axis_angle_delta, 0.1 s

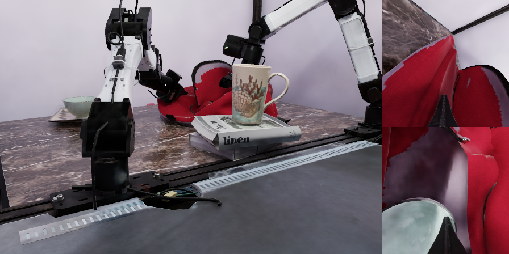R 344 -152 58, 11 27 -96, 96 22 18, 0. L 493 -32 86, 25 -90 -36, -26 -43 87, 0. Camera -552 563 269, 83 -49 -25, -51 -86 -1

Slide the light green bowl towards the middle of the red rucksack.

right position: 1.2 0.1 -0.9; rotation: 0.32 -0.92 -0.24 2.6
left position: -0.1 -0.1 0.3; rotation: -0.66 -0.42 -0.63 0.6
